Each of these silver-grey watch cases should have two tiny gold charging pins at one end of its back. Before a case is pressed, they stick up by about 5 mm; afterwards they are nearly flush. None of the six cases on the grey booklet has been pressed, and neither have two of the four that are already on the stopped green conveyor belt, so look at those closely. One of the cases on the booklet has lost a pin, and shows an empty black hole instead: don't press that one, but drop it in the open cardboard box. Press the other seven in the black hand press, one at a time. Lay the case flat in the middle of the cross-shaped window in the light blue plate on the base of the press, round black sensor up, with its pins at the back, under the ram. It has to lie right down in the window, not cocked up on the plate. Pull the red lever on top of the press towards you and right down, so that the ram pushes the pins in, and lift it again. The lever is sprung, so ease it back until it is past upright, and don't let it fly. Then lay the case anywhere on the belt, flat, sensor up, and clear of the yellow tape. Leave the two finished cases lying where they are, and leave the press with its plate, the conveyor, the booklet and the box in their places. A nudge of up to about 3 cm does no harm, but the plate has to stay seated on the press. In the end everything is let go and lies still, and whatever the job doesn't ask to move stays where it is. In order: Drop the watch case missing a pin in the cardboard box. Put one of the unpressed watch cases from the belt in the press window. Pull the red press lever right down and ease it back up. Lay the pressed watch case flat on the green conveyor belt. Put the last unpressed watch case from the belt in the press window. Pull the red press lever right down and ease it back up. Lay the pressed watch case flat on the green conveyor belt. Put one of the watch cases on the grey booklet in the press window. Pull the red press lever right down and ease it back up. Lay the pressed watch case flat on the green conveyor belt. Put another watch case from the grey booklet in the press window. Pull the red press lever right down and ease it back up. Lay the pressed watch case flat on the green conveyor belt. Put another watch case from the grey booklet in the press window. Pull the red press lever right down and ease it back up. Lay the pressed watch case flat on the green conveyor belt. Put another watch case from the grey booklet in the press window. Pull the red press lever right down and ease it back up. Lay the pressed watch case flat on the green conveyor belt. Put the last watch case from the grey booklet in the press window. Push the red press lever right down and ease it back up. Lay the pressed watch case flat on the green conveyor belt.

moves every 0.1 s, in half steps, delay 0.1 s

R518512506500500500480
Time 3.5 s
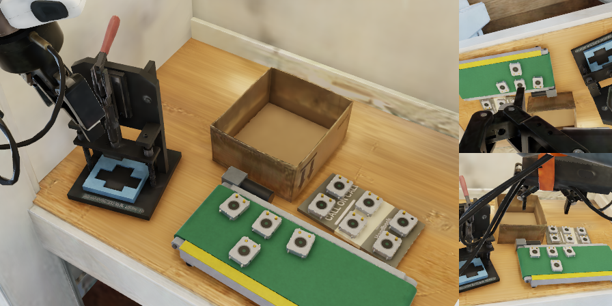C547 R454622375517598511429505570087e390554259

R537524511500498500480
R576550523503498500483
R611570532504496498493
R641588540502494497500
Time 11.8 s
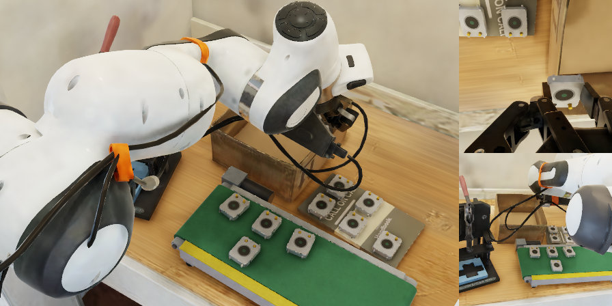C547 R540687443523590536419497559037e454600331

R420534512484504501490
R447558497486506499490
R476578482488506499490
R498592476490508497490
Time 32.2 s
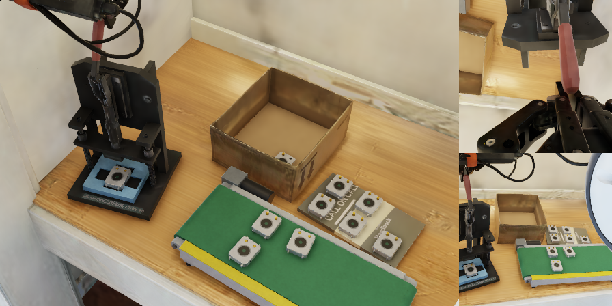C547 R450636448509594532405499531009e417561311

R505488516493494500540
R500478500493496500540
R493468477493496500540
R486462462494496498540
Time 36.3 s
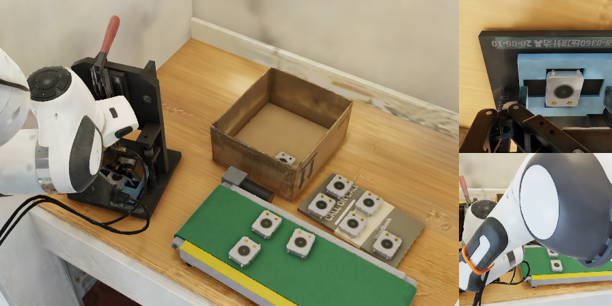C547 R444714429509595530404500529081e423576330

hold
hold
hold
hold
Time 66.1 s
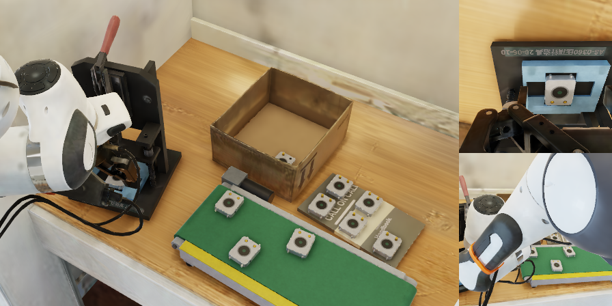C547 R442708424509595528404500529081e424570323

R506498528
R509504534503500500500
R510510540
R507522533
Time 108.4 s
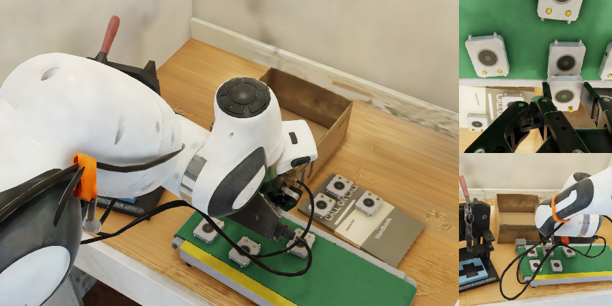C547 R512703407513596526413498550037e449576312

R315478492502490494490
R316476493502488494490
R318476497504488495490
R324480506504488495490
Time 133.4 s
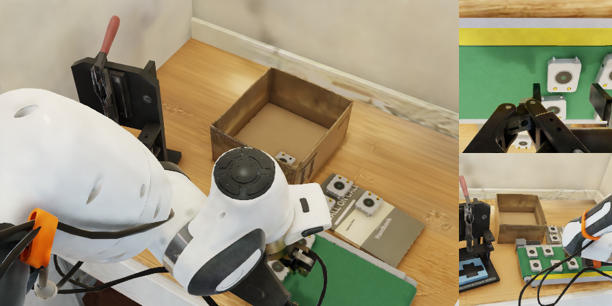C547 R521702377518595526416501554057e448569300

R604506600499510504509
R627526620499512504500
R643540632499512504500
R652548637499512504500
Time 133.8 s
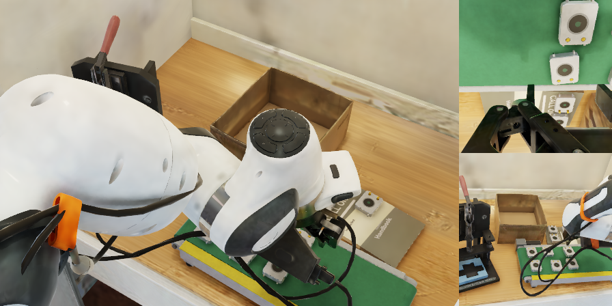C547 R533697389519595526417501556067e452574304

R655550634498512503500
R655548629498514503500
R639556612496512502500
R629558599497512500500
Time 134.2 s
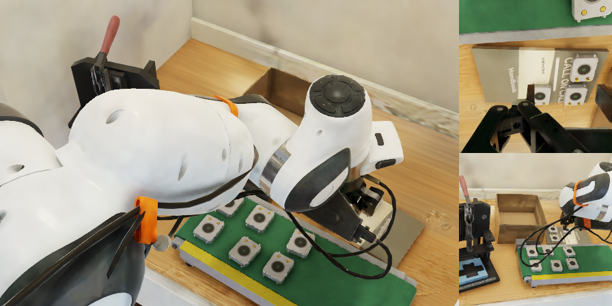C547 R550701407517595525419499559067e462591315

R607568574500510497500
R588572553502510494500
R565572527499510494500
R544576508497508498500
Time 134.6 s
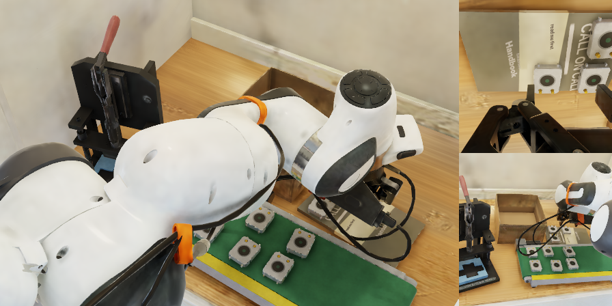C547 R561710418518595526421498561067e467613323

R531568499497508498500
R525556497496508499500
R523540493496506499500
R522528491497506498500
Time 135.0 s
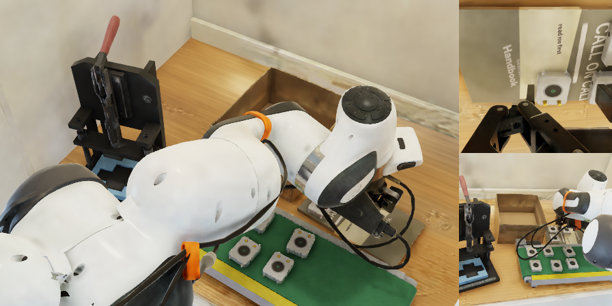C547 R562717419518595526421498561067e468620325

R520520490496506499500
R519518489496506499500
R517518488496506499500
R515520487496506499500
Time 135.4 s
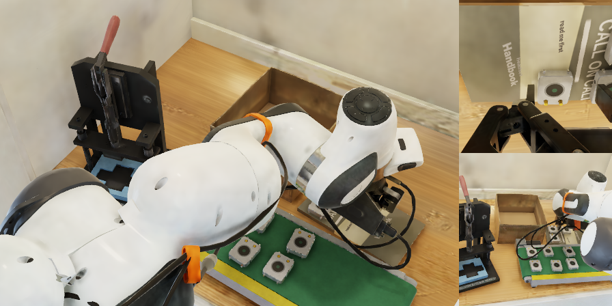C547 R563717420518595526421498561067e468622325

R515518487496506499500
R513510493
R510502497
R506496499
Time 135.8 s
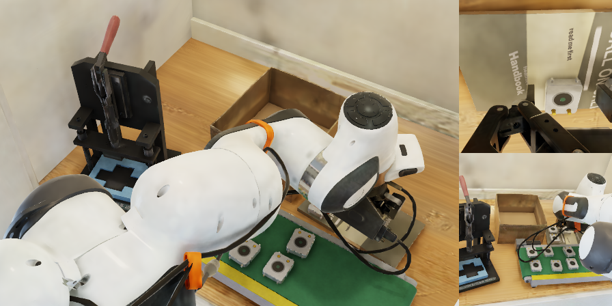C547 R565720418519595524423500563067e468625325

R503496500
hold
hold
hold
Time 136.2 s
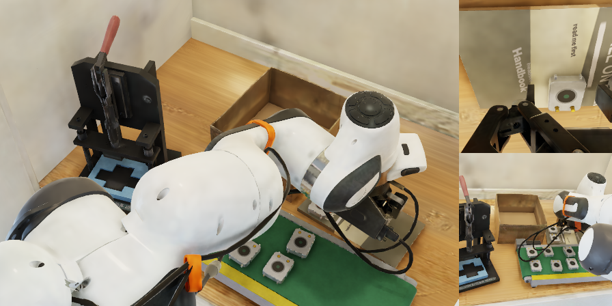C547 R566720418519595524423500564067e468626325

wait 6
R497500500500498500460
R496502502500498500460
R496502502500498500460
R496502502500498500465
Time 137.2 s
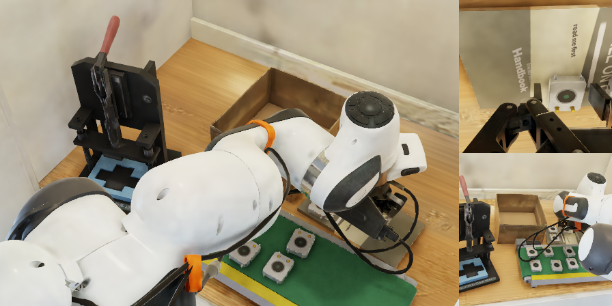C547 R566720418519595524423500564050e468626325

R496500502500498500475
R496500502500498500482
R497478500500498500482
R497454500500498500482
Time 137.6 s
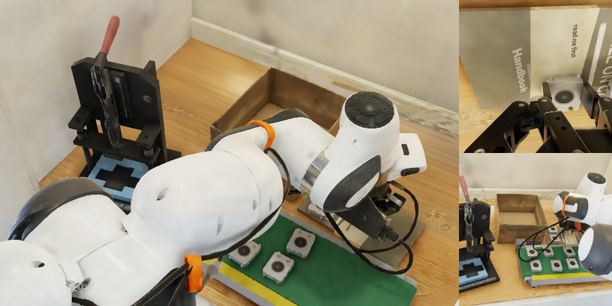C547 R565720418519595524423500563037e468626325

R484422495
R468396486
R430400469499494502490
R397414454499492502490
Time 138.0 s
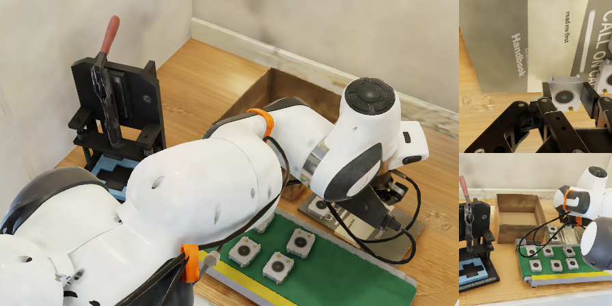C547 R564710419520595524422500562037e467616324

R355446439499490502490
R324470423499488502490
R296492414496488505490
R272512403494488508490
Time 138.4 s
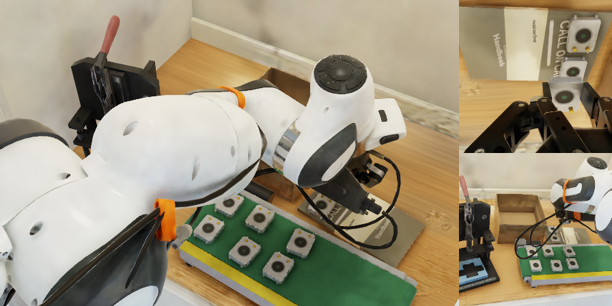C547 R551700419521594528418501558037e462598320

R262524403492488507490
R267516412495490504490
R284492427497490500490
R297474443501490498490
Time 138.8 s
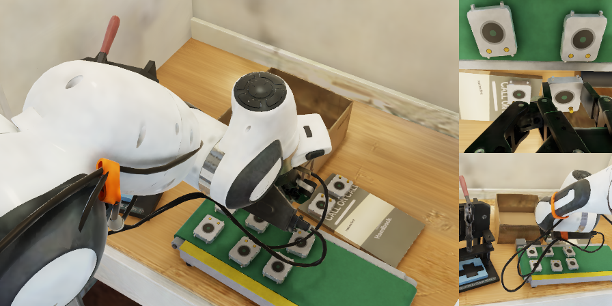C547 R518705411514595526414499550037e452581315

R308464451502492497490
R314464453502492497490
R319466457502492497490
R321468461504492495490
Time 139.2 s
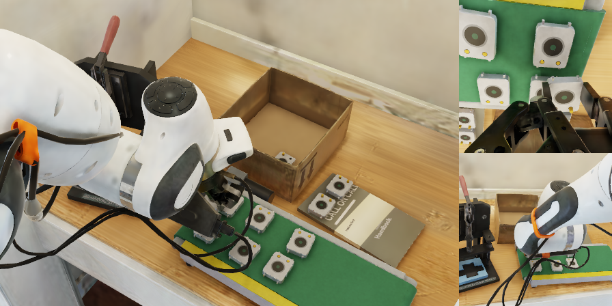C547 R488703407511596526410499543037e440570312

R327476478505490496490
R332484495505490496490
R358502530505490496490
R383516561505490496490
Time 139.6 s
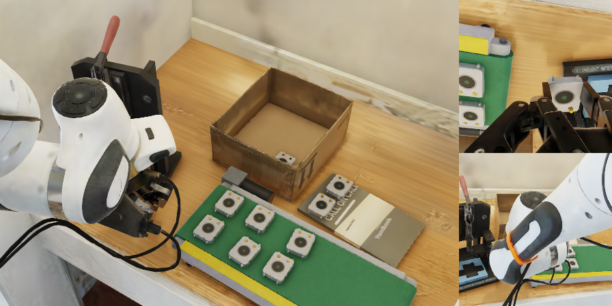C547 R459703406510596526406499535037e428564311

R415526581507490498490
R441536593506492499490
R479540597506496499490
R504544596
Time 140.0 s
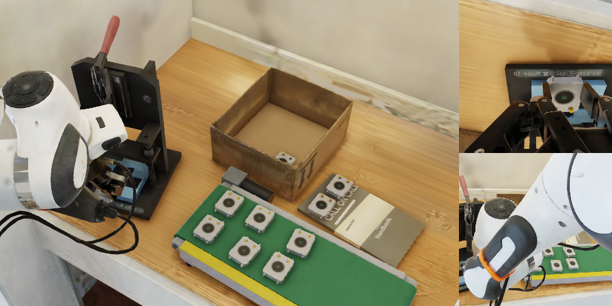C547 R440706416508596528404500527037e423567318

R522538583
R529532570
R527520551
R523510535
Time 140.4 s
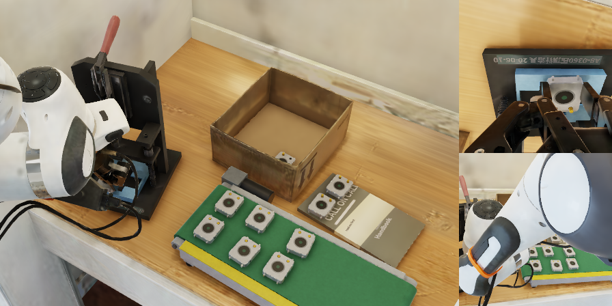C547 R441712425507596528404499527037e424572325

R519502525
R518498519
R513496513
R507498508
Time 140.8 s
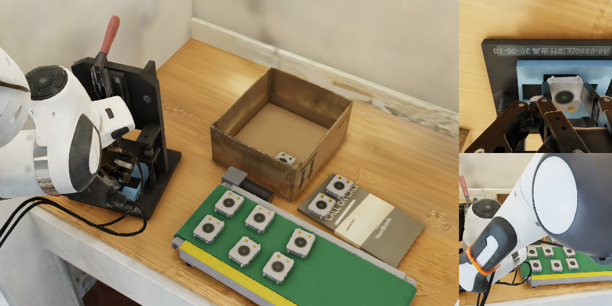C547 R443712427508595529404500528037e425574327

R503500502
hold
hold
R500506500
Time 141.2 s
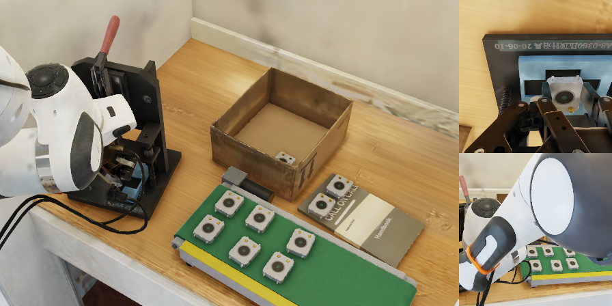C547 R443712428509595529404500529037e425574328

R500510503500502500490
R502514504500504500490
R502516507500506500490
R500512507
R500508507
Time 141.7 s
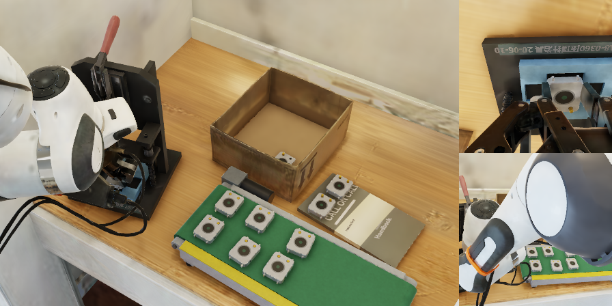C547 R444714428509595528405500531037e424575329

R499502504
hold
hold
hold
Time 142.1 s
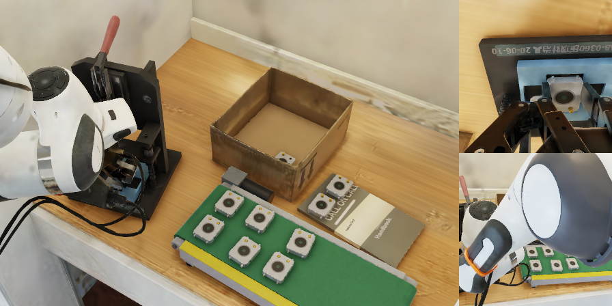C547 R444715428510595528405500532037e424576330

R500498500503500500518
R500498500503500500518
R500498500502500501518
R498498499502500501511
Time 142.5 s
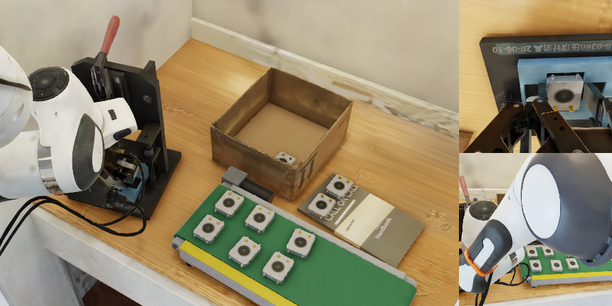C547 R444714429510595529405500532049e424576330

R498488493
R494476488
R490452470500498500500
R485430453
